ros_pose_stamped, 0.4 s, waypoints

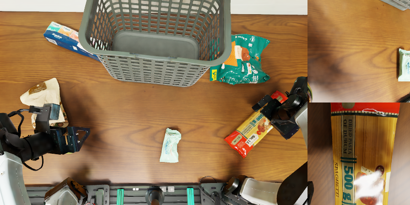R 248 -410 66, 14 -17 -98, -76 -65 1, 107. L 190 243 154, 45 -53 -72, -15 -84 53, 107. Camera 61 29 788, 33 -4 -94, -2 -100 3
right_pose: {position: {x: 0.2481, y: -0.4096, z: 0.0664}, orientation: {x: 0.902, y: -0.417, z: 0.100, w: 0.050}}
right_gripper: {position: 0.1071}
left_pose: {position: {x: 0.1899, y: 0.2431, z: 0.1542}, orientation: {x: 0.927, y: -0.004, z: 0.242, w: 0.287}}
left_gripper: {position: 0.1071}

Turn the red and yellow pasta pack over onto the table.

right_pose: {position: {x: 0.2560, y: -0.4187, z: 0.0123}, orientation: {x: 0.900, y: -0.422, z: 0.100, w: 0.051}}
right_gripper: {position: 0.1078}
left_pose: {position: {x: 0.1897, y: 0.2430, z: 0.1541}, orientation: {x: 0.927, y: -0.003, z: 0.242, w: 0.287}}
left_gripper: {position: 0.1076}
